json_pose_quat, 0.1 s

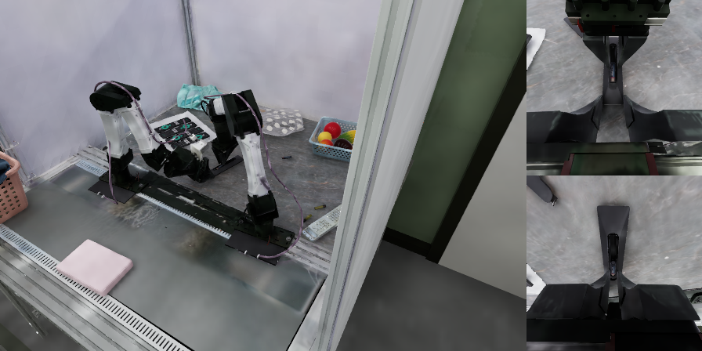R 247 0 42, 16 -4 -99, -35 -94 -2, 12. L 177 28 20, 87 -32 -38, -35 -94 -1, 44. Camera -712 -644 902, 70 33 -64, 43 -90 0
{"right": {"position": [0.247, 0.000, 0.042], "rotation": [0.005, 0.981, -0.176, 0.082], "gripper": 0.012}, "left": {"position": [0.177, 0.028, 0.020], "rotation": [0.096, 0.817, -0.148, 0.550], "gripper": 0.044}}

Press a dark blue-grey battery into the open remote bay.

{"right": {"position": [0.251, 0.004, 0.058], "rotation": [-0.014, 0.979, -0.181, 0.094], "gripper": 0.000}, "left": {"rotation": [0.096, 0.817, -0.148, 0.549], "gripper": 0.000}}
